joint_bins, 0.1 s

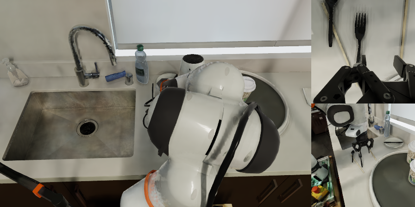R joints 22 -18 -40 -154 -19 140 99, 388 -115 68, 1 -1 -100, 98 -20 1, 54. Camera -241 36 913, 65 -2 -76, -4 -100 0

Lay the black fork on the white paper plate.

126 126 129 126 127 128 130 157
